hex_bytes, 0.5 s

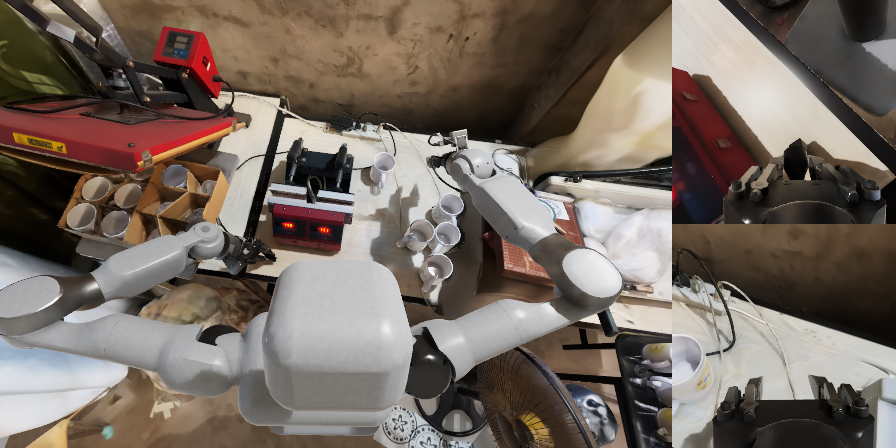R 350 935 624, -1 79 62, 98 -12 18, 50. L -214 1072 313, 41 90 12, -72 40 -57, 26. Camera 1108, 1 93 37, 100 -1 0

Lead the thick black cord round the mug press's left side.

8008008008008008006FA5047028BC71C763994FFF
